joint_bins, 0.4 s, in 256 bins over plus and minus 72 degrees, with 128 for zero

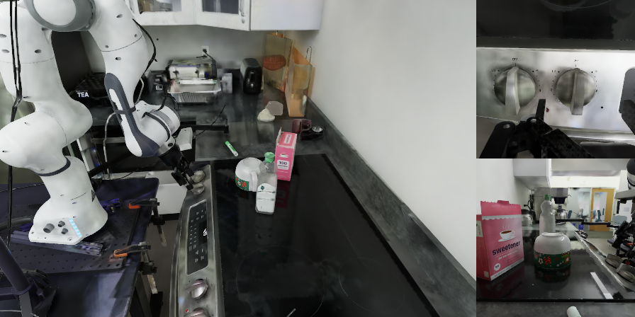R joints -23 7 44 -159 -123 162 -41, 341 155 29, 47 -2 -88, 1 -100 3, 82. Camera 431 -717 686, 8 84 -54, 100 -10 0

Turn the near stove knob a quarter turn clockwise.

127 130 127 127 123 127 130 134
